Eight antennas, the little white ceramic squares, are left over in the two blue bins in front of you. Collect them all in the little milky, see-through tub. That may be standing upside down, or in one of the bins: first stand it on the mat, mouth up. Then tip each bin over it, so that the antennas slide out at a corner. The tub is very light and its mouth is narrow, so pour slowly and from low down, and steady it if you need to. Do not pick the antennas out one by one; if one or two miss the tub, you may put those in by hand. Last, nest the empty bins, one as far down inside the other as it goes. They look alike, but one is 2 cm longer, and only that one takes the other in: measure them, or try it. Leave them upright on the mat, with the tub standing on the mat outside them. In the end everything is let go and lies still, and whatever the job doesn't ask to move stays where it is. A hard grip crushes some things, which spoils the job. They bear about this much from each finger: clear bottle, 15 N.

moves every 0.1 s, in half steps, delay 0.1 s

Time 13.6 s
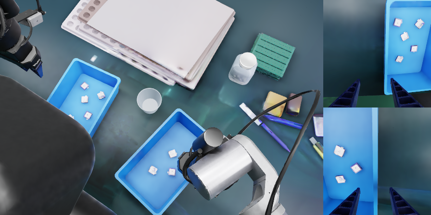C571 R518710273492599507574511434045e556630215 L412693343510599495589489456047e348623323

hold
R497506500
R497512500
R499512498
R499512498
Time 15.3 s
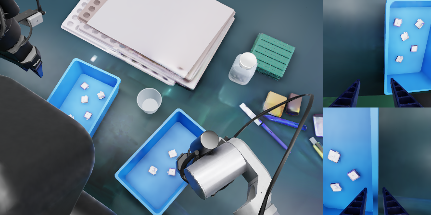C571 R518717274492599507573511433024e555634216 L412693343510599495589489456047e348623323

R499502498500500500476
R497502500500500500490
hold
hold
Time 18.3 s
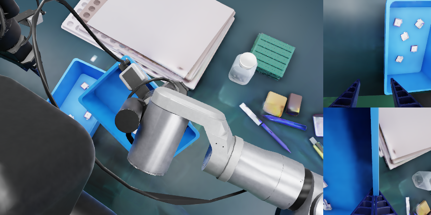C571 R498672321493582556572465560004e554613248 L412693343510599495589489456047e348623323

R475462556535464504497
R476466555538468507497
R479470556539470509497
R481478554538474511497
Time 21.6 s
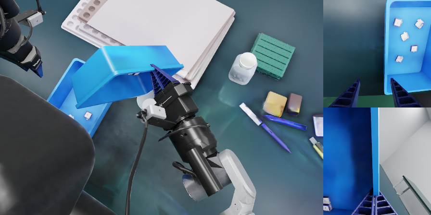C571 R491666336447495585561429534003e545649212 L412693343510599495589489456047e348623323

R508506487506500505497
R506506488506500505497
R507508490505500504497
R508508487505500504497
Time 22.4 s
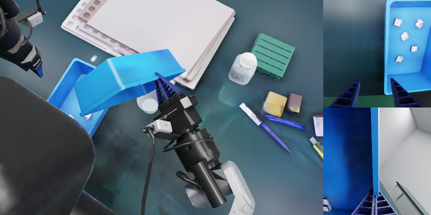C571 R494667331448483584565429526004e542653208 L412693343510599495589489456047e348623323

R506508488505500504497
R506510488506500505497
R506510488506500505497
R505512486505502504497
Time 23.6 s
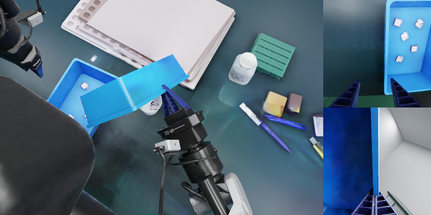C571 R498669324449468580570431516003e538657207 L412693343510599495589489456047e348623323

R494490505493500498497
R491480514489500496497
R485466526484500492497
R477462537477500490497
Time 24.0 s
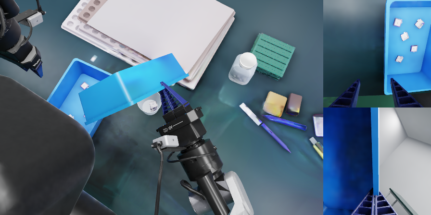C571 R497668327449475582568430521004e540654207 L412693343510599495589489456047e348623323

R470462547472498486497
R465468556467498482497
R460474560466498481497
R457480562463498480497
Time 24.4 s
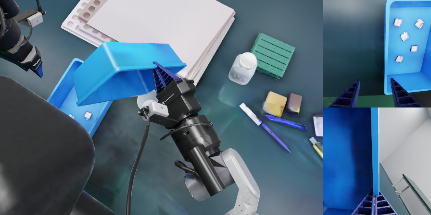C571 R492662338448500586560429537004e548645214 L412693343510599495589489456047e348623323

R463488555467498482497
R468486544475496484497
R484496522487498490497
R498498507
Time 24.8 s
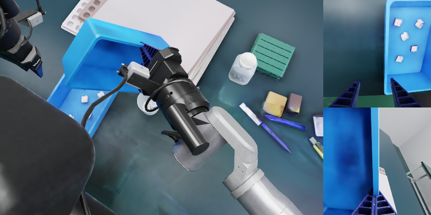C571 R485659349449525582551432552003e554634232 L412693343510599495589489456047e348623323

R502508499
R500506500
R500506500
R500504500
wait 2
R503506488489500496497
R508508477480500490497
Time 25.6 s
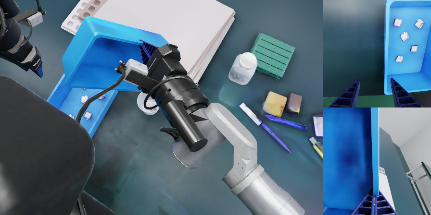C571 R485660348449527582551433554004e555631233 L412693343510599495589489456047e348623323

R511504467475498484497
R510508463470496480497 Le498480504
R513520458465496476497 Le498478504
R517528455462496476497
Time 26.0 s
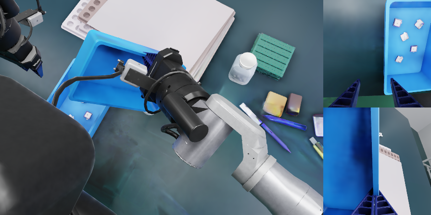C571 R488664340454553571542443570004e557614238 L412693343510599495589489456047e348621323

R518544454461496474497
R519554456461496474497
R518566454459496475497
R521572454459496475497
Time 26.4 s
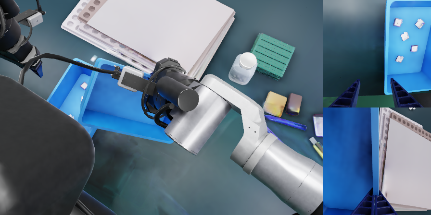C571 R491676329464579549531461586004e555604246 L412693343510599495589489456047e348620324

R521578454461498474497
R521580454461498474497 Le498486501
R519582451458498474497 Le500486503
R521582454458498474497e457536562
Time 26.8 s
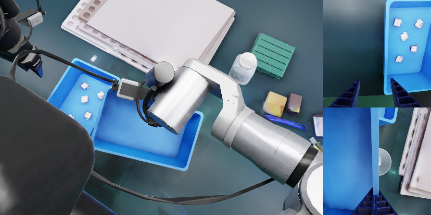C571 R494691320477594525525481595004e550605256 L412693343510599495589489456047e347619324

R519576458462498479497e456544555
R517574460464498482497
R516566468472498483497 L508518494
R512558473478500487497 L518538487
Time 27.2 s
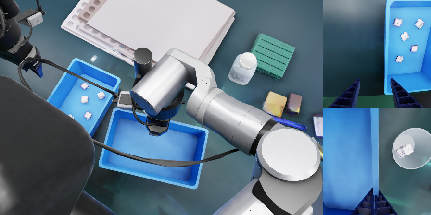C571 R498707311492600499521503598004e541612267 L412694343510599495589489456047e348620324

R511544482486500491497 L524558479
R509536488491500494497 L529566476
R505524494 L525560476
R502516496 L521550482
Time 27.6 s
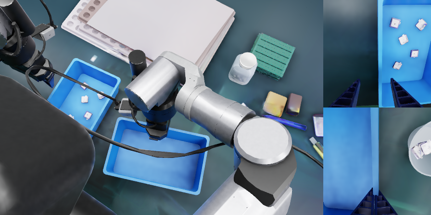C571 R499716308498599489522511597004e536617272 L418706338510599495589489456047e351629324

R502506499 L511528492
L503508498
hold
hold
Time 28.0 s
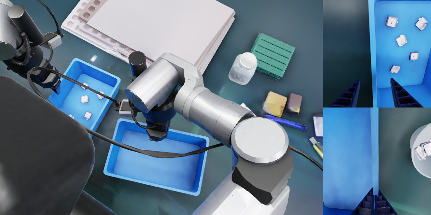C571 R499717308498599489522511597004e535618272 L419710337510599495589489456047e353633324

hold
R502500499500500500519 L501504502
R502500499500500500519 L501510502
R502500499500500500513 L502510499
R501494502 L502510499
R501490502 L502512499
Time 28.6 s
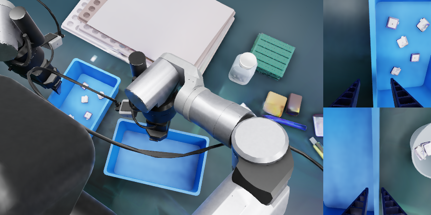C571 R499717308498599489522511597021e535618272 L419711337510599495589489456047e353633324

R500486503 L502512499
R501486504 L502510499
R501486504 L502510499
R502484503 L502512499
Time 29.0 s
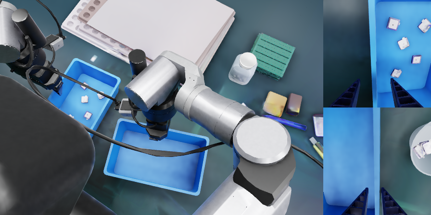C571 R499715308498599489522512597021e536617272 L420713337510599495589489456047e353635324

R500490503 L499508498
R500490503 L499508498500500500488
R500488503 L500510497500500500488
R501484504 L500512497500500500494
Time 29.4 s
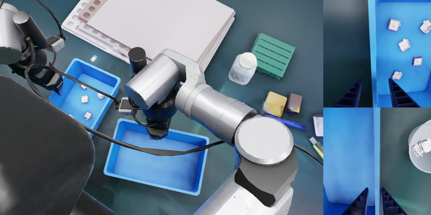C571 R499713308498599489521512597021e536616272 L420715337510599495589489456039e354635323

R501490504 L500508497
R501490504 L499508496500500500488
R500488503 L500510497500500500488
R501486504 L499512496498500501494
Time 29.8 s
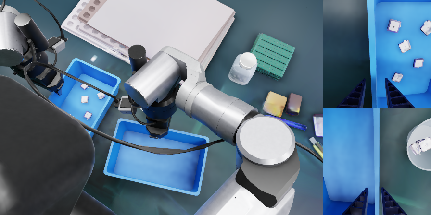C571 R499711308498599489521512597021e536615272 L420717337510599496589489456025e354636323

R501490502 L499508498498500501475
R501494502 L500502500500500500475
L500500500500500500489
hold
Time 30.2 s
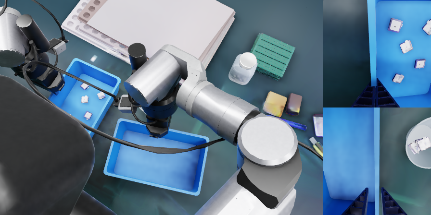C571 R499710308498599489521512597021e537614271 L420718337509599495589489456003e354637323

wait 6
R515490486503506500500 L500480500
R530482470503512500500 L500460500
R551480447503520500507 L508440501502508499498
R563480431506526501507 L518432501503516498498
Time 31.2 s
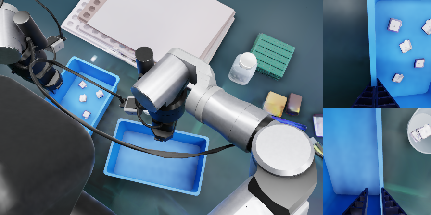C571 R506706303497600491531509595024e544610263 L420711336509599494589489455003e355634325

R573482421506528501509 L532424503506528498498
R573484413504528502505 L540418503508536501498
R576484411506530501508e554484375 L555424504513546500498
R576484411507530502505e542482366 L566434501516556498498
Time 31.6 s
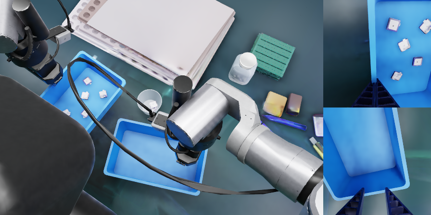C571 R523702286496600497551505586035e556604242 L428695337508600498575493434000e361629332

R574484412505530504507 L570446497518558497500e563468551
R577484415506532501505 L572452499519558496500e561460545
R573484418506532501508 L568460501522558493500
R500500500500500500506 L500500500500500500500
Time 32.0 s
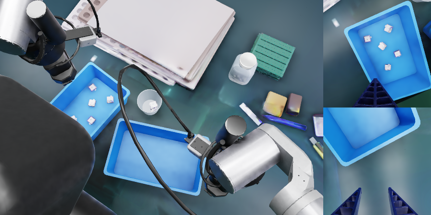C571 R537698271495600503568502574043e560599220 L441686337511599507545501411000e371626340

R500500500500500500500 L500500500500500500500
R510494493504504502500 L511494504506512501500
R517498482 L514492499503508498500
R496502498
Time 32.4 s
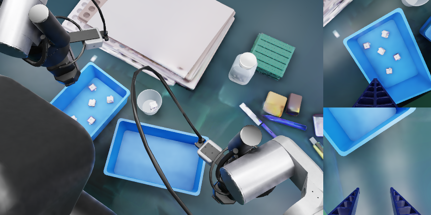C571 R540697269495600503570501572047e560597214 L443685337512599508540503409000e374626341

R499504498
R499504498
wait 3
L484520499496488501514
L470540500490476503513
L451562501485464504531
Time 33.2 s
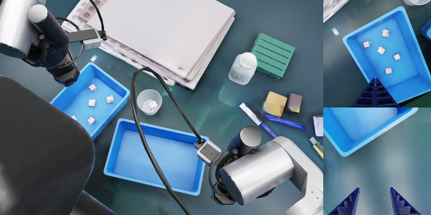C571 R539698269494600503570502572047e560597214 L441688337512599507545500411008e372626340

L445572503482458503522e446492475
L444574502482460506522e454494475
L446572501484462505512
L458562501488470504507
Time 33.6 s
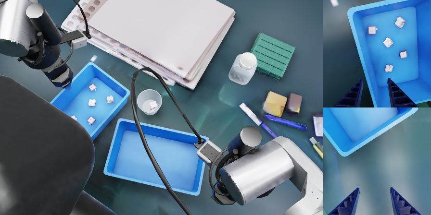C571 R539698269494600503570502572047e560597214 L430704337510599496570491430044e362626335

L467548502491476504500
L486526501494488502500
L494510499
hold
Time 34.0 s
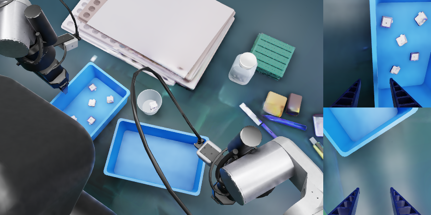C571 R539698269494600503570502572047e560597214 L425710338508599493577489437045e359628332

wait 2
L500506500
L500510500
L500510500
L500512497
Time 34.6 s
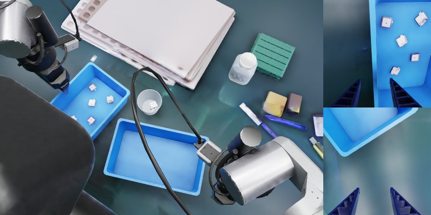C571 R539698269494600503570502572047e560597214 L426711338508599493577489437045e360629332

L502514499
L500512500
L500510500
L500512500
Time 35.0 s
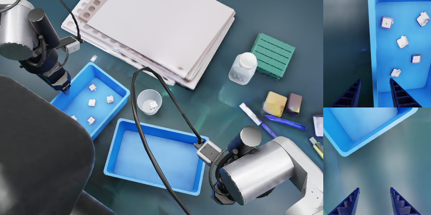C571 R539698269494600503570502572047e560597214 L426713337508599493577489437045e360630332

L500512497
L499512498500500500490
L500512500500500500490
L500512500500500500494
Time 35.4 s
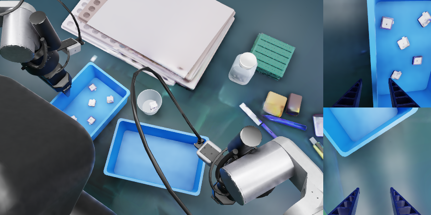C571 R539698269494600503570502572047e560597214 L426715337508599493577489437036e360631331

L500512497500500500488
L499514498500500500489
L500512500500498500494
L500506500500498500475
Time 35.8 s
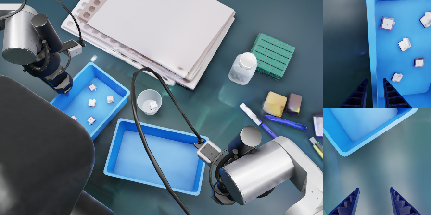C571 R539698269494600503570502572047e560597214 L426717337508599493577489437025e361632331

L500502500500500500475
L499502498500500500489
L499502498
L497500500
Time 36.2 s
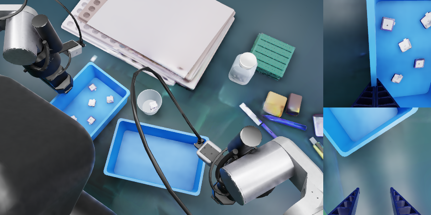C571 R539698269494600503570502572047e559596212 L426718337509599493577489438003e360632331

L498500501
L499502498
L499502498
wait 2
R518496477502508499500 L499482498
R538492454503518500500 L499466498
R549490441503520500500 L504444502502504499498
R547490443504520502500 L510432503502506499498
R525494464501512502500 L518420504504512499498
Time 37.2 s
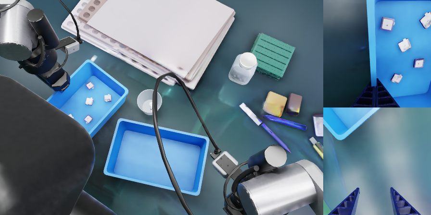C571 R548696259494600507578500562047e557592203 L426708337508599492576489436001e361628333

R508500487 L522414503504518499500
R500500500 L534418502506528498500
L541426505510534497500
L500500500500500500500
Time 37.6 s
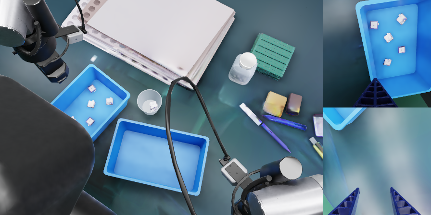C571 R549696257494600507579500561047e556590200 L432692337507600495564492423000e364623336

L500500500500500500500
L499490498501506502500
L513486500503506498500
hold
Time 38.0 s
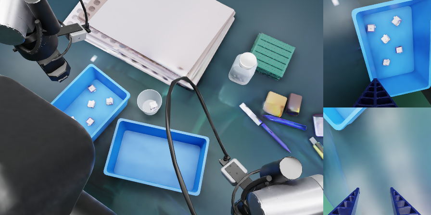C571 R549696257494600507579500561047e556590200 L432692337507600495564492423000e365623337

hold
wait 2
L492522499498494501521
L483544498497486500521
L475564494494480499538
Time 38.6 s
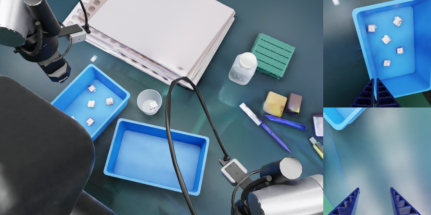C571 R549696257494600507579500561047e556590200 L431695337508600495566491425013e364624337

L470572497494478502526
L473562498494482502513
L482550496496486501500
L490528500498492501500
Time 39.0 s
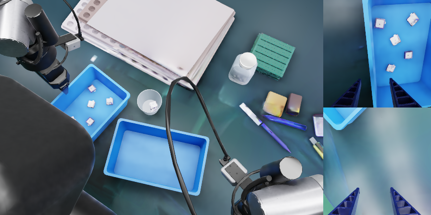C571 R549696257494600507579500561047e556590200 L427707336508599493575489435044e360627333

L496510498
hold
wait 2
L500506500
L500510500
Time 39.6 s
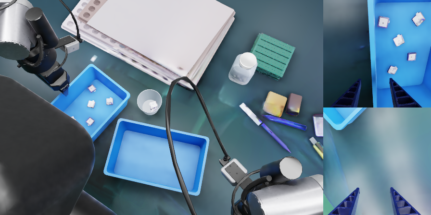C571 R549696257494600507579500561047e556590200 L426710336508599493576489436044e360628332

L500512500
L500512500
L499512498
L500512497
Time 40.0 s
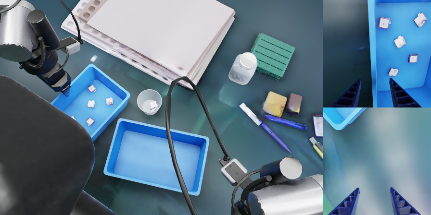C571 R549696257494600507579500561047e556590200 L426712336508599493576489436044e360630332

L502514499
L502514499
L499512498
L499512498500500500492
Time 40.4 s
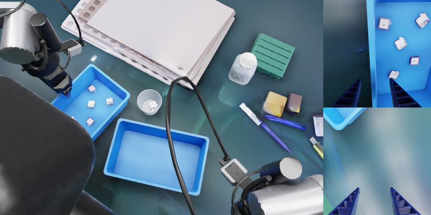C571 R549696257494600507579500561047e556590200 L427714336508599493576489436044e361631331

L500512500500500500492
L500512500499500498495
L500512500500500500487
L499514498500500500487
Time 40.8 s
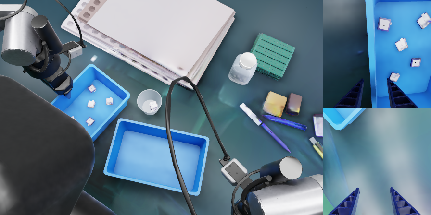C571 R549696257494600507579500561047e556590200 L427717336509599493576489436031e361632331

L500512497500500500493
L500506500500500500475
L499502498498500501475
L498502501498500501489
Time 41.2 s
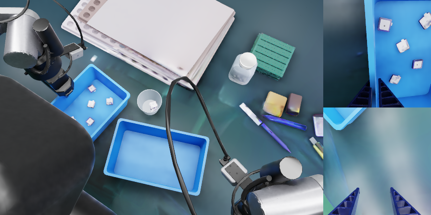C571 R549696257494600507579500561047e556590200 L427718336509599493576489436007e361633331

hold
hold
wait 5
L499492498
L499484498
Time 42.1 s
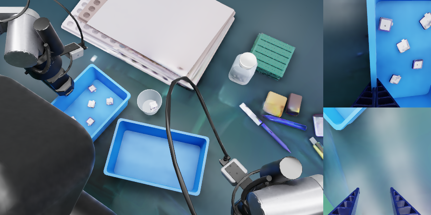C571 R549696257494600507579500561047e556590200 L427718336508599493576489436003e361633331

L500478500
L504476502
L501486502
L501494502
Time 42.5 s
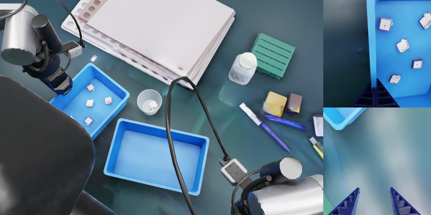C571 R549696257494600507579500561047e556590200 L426715335508599493576489436003e361632331

L503496500
L503496500
L503496500
hold
hold
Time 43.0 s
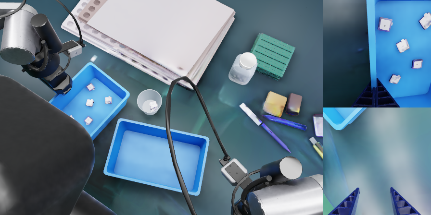C571 R549696257494600507579500561047e556590200 L427714336508599493576489436003e361631332

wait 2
L500486500
L500472500
L502458503
L501452502
L507444502502506499498
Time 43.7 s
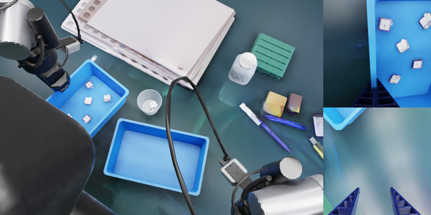C571 R549696257494600507579500561047e556590200 L427707335508599492576489436003e361627333

L513438500503510498498
L522438503504516499498
L527442502506522501498
L537450503506528498498
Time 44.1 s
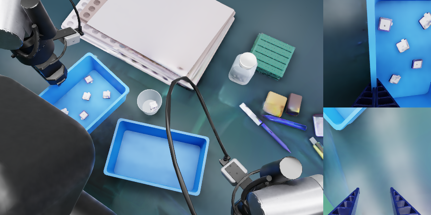C571 R549696257494600507579500561047e556590200 L430694336507600494569491428003e364623336

L540456500508532497498
L544466499510534497498
L544474499510536497498e544482525
L546480501512536496498e540476523
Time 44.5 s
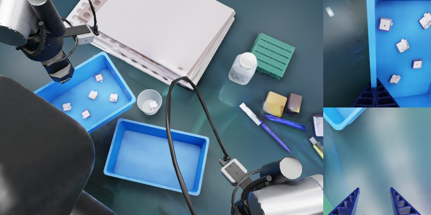C571 R549696257494600507579500561047e556590200 L439686336508600498548495412003e372622341

L544482502514536495498
L547484500515536494498
L547482500514534492498
L546482498514534489498e524478512
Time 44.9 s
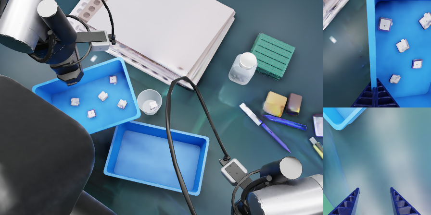C571 R549696257494600507579500561047e556590200 L447683336512599505527502404003e378620344

L546480501516534488498e520472510
L544480502516534488498
L548480501515532486498
L549480499515532484498
